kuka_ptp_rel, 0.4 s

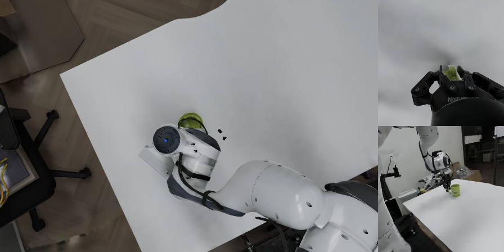R joints 17 46 10 -97 -17 140 105, 596 280 54, -1 -6 -100, 93 37 -3, 52. Camera 526 274 1249, 9 -4 -100, -48 -88 0

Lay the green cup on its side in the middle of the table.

PTP_REL {A1 -0.33, A2 0.02, A3 0.39, A4 -0.05, A5 -0.50, A6 0.04, A7 0.28}
GRIP(52.2)
